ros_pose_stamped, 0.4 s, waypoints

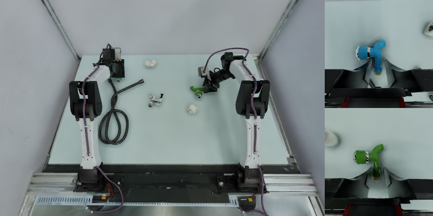R 505 -202 21, 5 70 -71, 99 4 12, 39. L 607 292 24, 68 -2 -73, -2 -100 0, 42. Camera -124 11 853, 51 2 -86, 1 -100 -2
right_pose: {position: {x: 0.5054, y: -0.2023, z: 0.0210}, orientation: {x: -0.624, y: -0.682, z: -0.300, w: 0.236}}
right_gripper: {position: 0.0393}
left_pose: {position: {x: 0.6066, y: 0.2918, z: 0.0238}, orientation: {x: 0.930, y: -0.009, z: 0.367, w: 0.006}}
left_gripper: {position: 0.0418}

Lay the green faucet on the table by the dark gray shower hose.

right_pose: {position: {x: 0.5053, y: -0.1903, z: 0.0310}, orientation: {x: -0.612, y: -0.692, z: -0.312, w: 0.219}}
left_pose: {position: {x: 0.6064, y: 0.2919, z: 0.0227}, orientation: {x: 0.931, y: -0.011, z: 0.365, w: 0.009}}
left_gripper: {position: 0.0422}
